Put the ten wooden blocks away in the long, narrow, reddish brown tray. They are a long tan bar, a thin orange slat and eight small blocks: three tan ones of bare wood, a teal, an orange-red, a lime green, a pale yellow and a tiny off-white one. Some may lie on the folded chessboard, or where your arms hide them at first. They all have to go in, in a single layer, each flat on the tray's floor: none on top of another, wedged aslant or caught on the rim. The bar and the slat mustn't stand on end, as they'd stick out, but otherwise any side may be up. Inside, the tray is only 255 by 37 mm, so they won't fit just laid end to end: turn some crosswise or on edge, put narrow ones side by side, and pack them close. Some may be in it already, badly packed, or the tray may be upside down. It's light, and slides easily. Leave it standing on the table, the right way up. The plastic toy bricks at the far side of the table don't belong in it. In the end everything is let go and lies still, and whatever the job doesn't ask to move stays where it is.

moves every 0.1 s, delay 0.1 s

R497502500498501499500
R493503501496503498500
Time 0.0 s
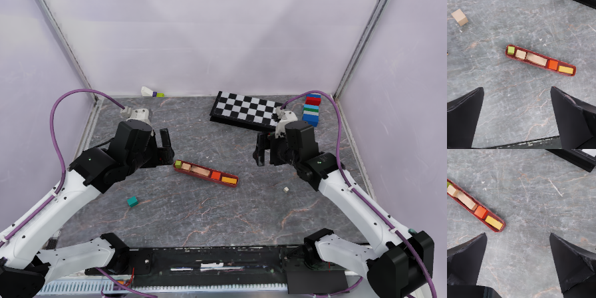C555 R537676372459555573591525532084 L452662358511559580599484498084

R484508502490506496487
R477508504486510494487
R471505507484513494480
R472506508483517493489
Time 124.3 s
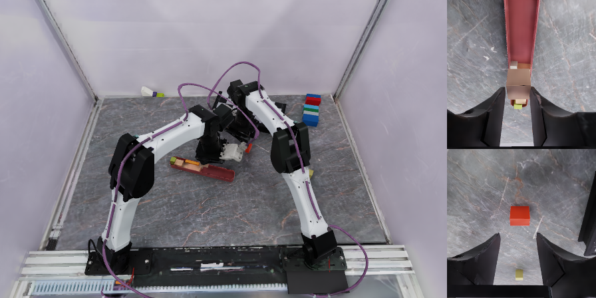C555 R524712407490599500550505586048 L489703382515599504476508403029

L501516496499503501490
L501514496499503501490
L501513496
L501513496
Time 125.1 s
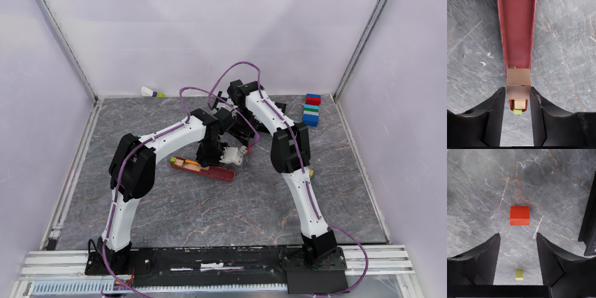C555 R524712407490599500550505586048 L489706381515599503473507404029

L501503500
L499503499
L499502499
hold
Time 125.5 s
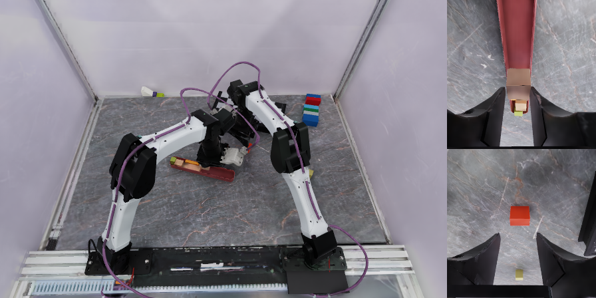C555 R524712407490599500550505586048 L490707381515599503473507404029

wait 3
R501502500 L500501500
R501504500 L501503501
R502507499500499501500 L502505501
R502508501 L503507502500499501490
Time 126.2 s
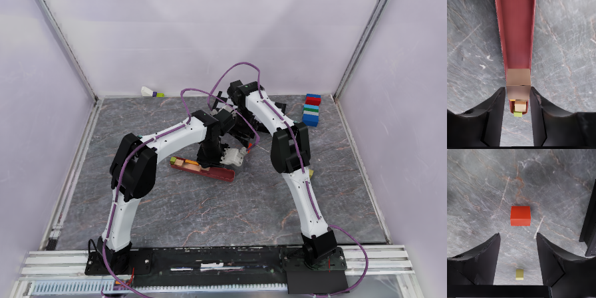C555 R525713407490600499550506586048 L490708381515599502473506404029

R501505503 L503505503
R500499507504499502500 L503504503
R500498508505499502500 L504501505
R500497507505500502500 L504499505503499499490
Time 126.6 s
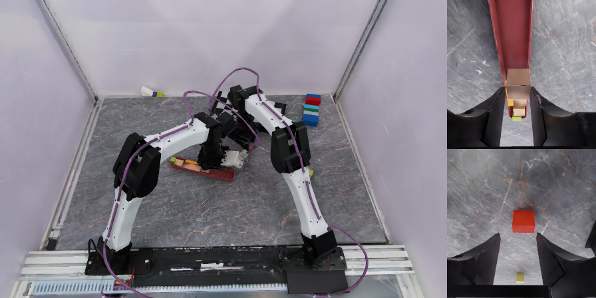C555 R525718405491600497549507587048 L490711380513599501472504404029

R500498507504500502500 L503499505
R499496508505500502500 L503499504
R499494508505500502500 L501500504
R499496507505500502500 L500499503
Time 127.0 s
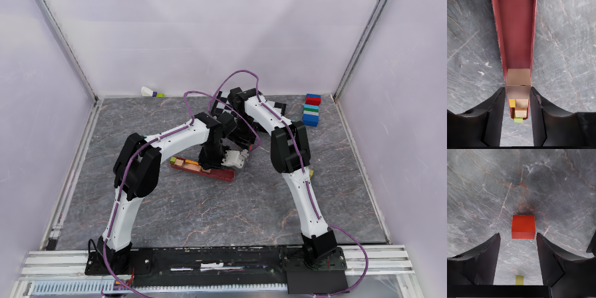C555 R525720406491600497549507587048 L491711381514599502472506404029

R499496506504500502500 L500499503
R499495506504500502500 L499499502
R499493507505500503500 L499500502
R499493507504500502500 L499500502
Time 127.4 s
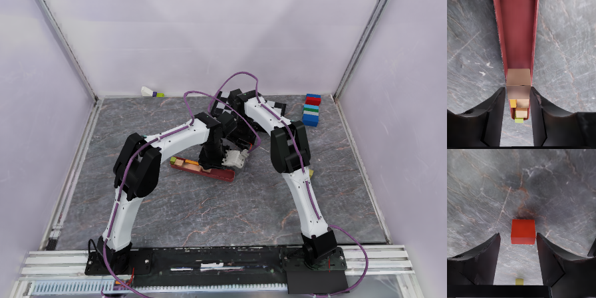C555 R525722406491600497549507587048 L491711381514599502472506404029

R499492506504500502500 L499499502
R499489507504500502500 L499499501
R499489507504500502500
R499489507504500502500
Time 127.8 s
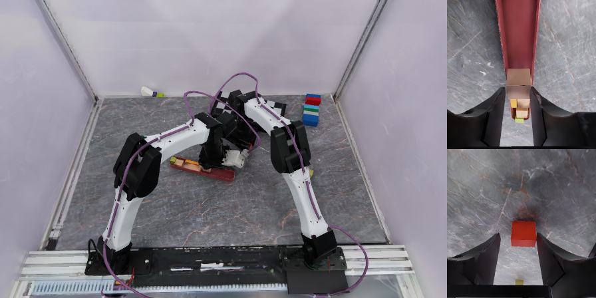C555 R525723405491600497549507587048 L491711381514599503473507404029

R499489507504500502500
R499489507504500502500
R499490506504501502500
R499491505503501502500
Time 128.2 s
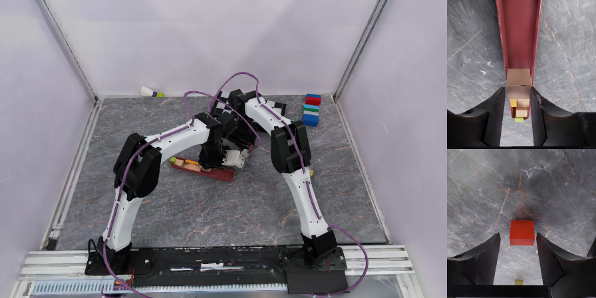C555 R525722406491600498549506587048 L491711381514599503473507404029

R499495503
hold
R499503500
R499503499
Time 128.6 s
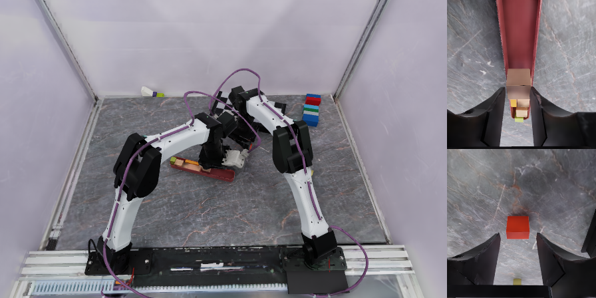C555 R525719407489599501549504587048 L491711381514599503473507404029

R499503499
R499503499
R499503499
R499503499
R499503500
R499503500
R499503500
R500504499
R500504498
R500504498
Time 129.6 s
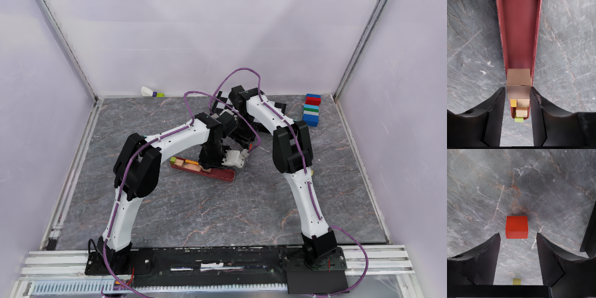C555 R525719408489599502549504587048 L491711381514599503473507404029

R500504498
R500504498
R500505498 L500501500
R501505497 L499503500499500500490
R501505497 L499506499498500501490
R501505497 L499508499
R501505497 L499511499497500502490
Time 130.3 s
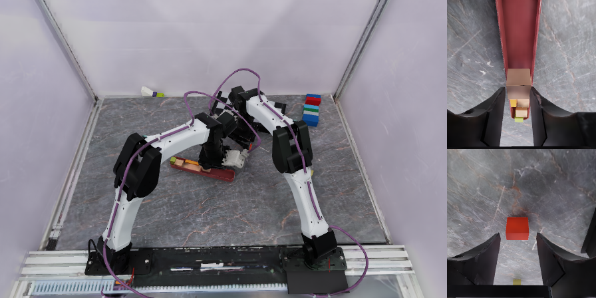C555 R525720408489599501549505587048 L491711381513599503473507404029

R501505497 L498514498497500502490
R501505497 L498516498496500503490
R501505497 L498516498496500503490
R501504497 L498513498497500502490
L499510499
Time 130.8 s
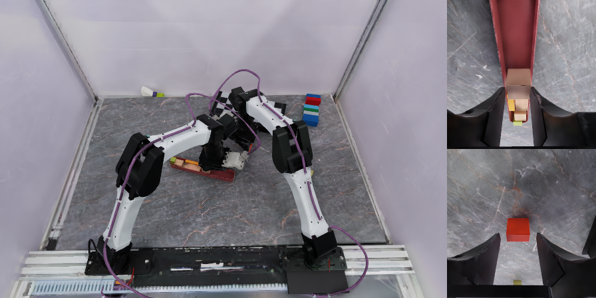C555 R525721407489599500549505587048 L490714381511599501473504404029

L498506500
R499498501 L497506501
R500498501 L495506502
R500497500 L493505504
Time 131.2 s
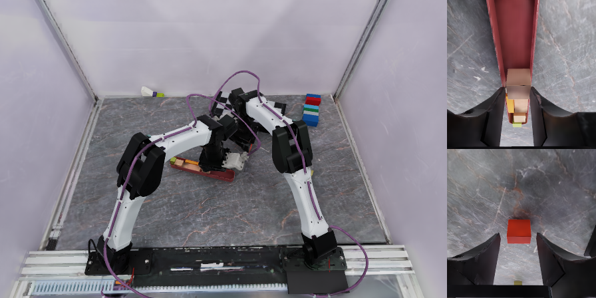C555 R525721407489599500549505587048 L490715381511599501473504404029

R500497501 L492505505498500501490
R500498500 L491505505
R500498500 L490504505
R500498500 L489505506
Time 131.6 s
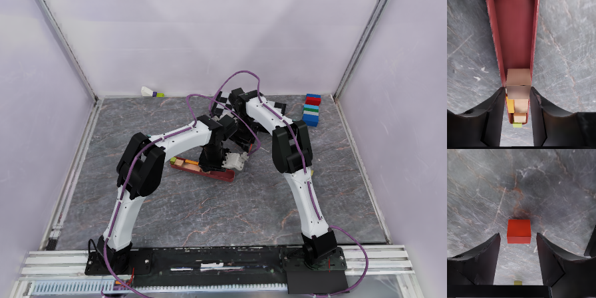C555 R525721407489599500549505587048 L490715381511599501473504404029

R500498501 L490505505
R500498500 L492505503
R500498500 L493504502
R500498500 L494505501497500502490
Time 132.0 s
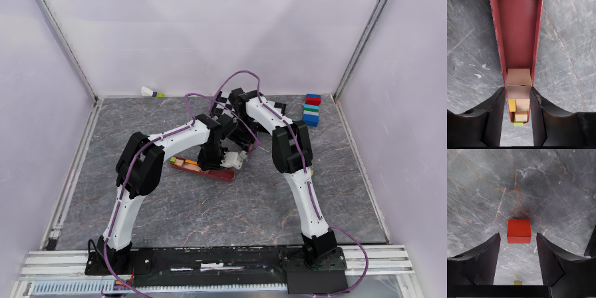C555 R525721407489599500549505587048 L489715382511599501473504404029

R500498500 L494505501497500502490
R500498500 L496504500
R500498500
R500498501 L501496501
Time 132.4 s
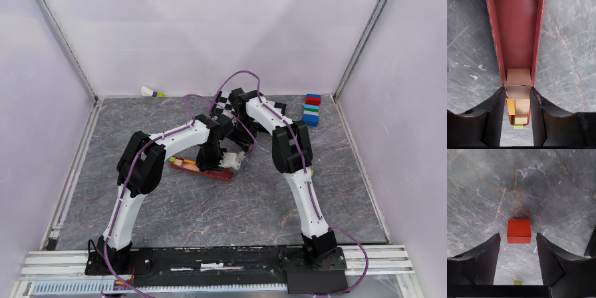C555 R525721407489599500549505587048 L487717382509600498473501404029

R500500500 L500500500
L500500500
hold
hold
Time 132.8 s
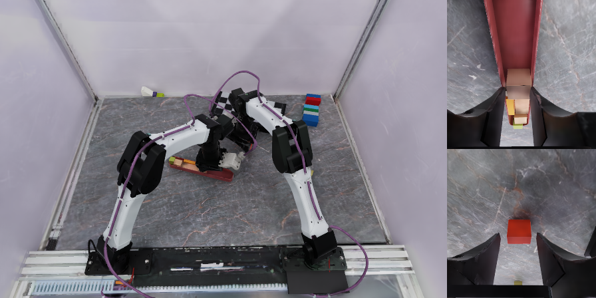C555 R525722407490599500549505587048 L487717382509600498472500404029

hold
R499496502 L501500501
R499493503 L501499501502500499490
R499493503
R499493503 L501499501
R499494503 L503498502
R500495502 L503498502
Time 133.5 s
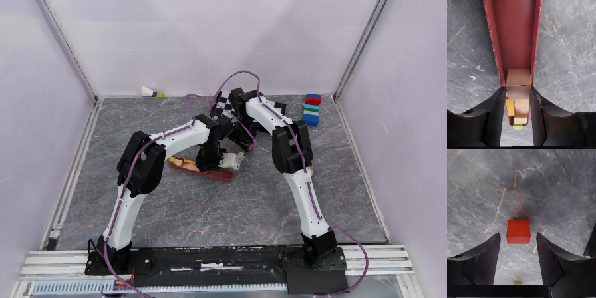C555 R525721407489599500549505587048 L487717382509600498472500404029

R500496501 L503498502
L503498502
R501504497 L503498502
R501504498 L503498502
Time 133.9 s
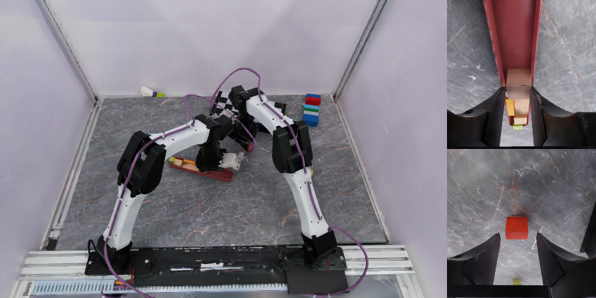C555 R525719408489599501549505587048 L487717382509600498472500404029

R500504500 L503498502
R500504500 L502498502
R500504500 L502498502
R500504500 L502498502
R500504500 L502498502
R500504500 L501498502
R500504500 L501498502
R500503500 L500498502
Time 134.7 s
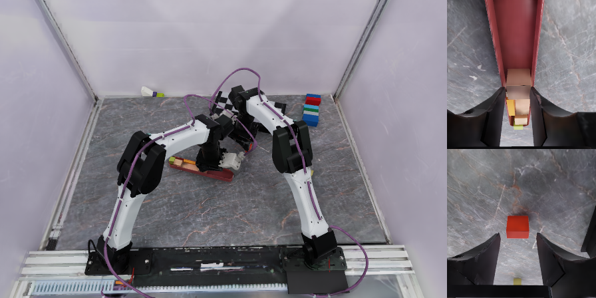C555 R525719408489599501549505587048 L487717382510600498472501404029

R500503500 L500498500
hold
hold
hold
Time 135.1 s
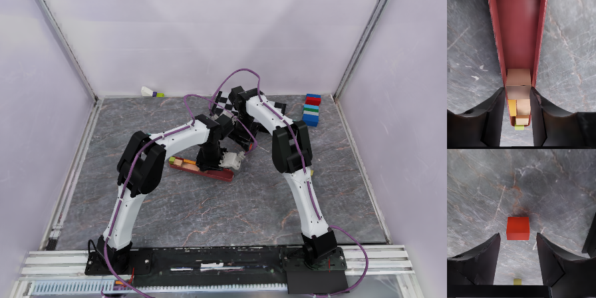C555 R525720408489599500549505587048 L487717383510600499472502404029

L499499500
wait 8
R500500500501500500470 L499499499499500500514
R500500500501500500470 L499499499499500500510
R501500499500500500478 L499499499499500500508
R501499499500500500490
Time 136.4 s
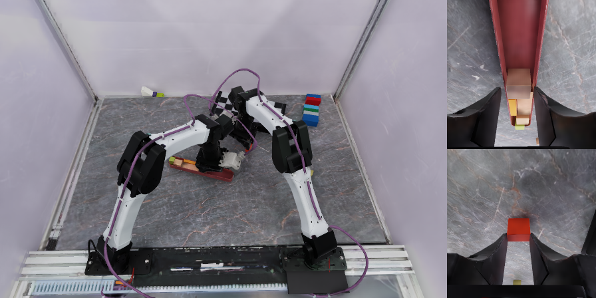C555 R525720408489599501549505587029 L487717383510600499472502404039

R501499499500500500490
R500499499500499500490
hold
L502491501501500498500
L503484502503500497500
L505475504505500495500
L506467505507500493500
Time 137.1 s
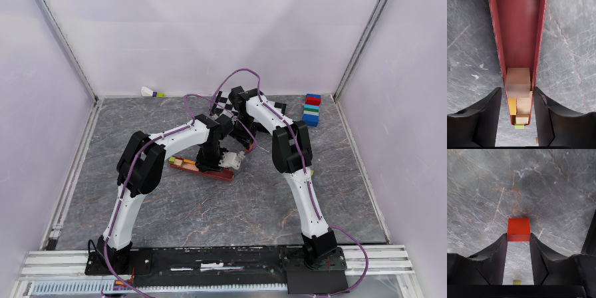C555 R525720408489599501549505587029 L487716383510599500472502404038

L502470505506499494500
L498477504504498496500
L482484503502493498500
L468488503500489499500
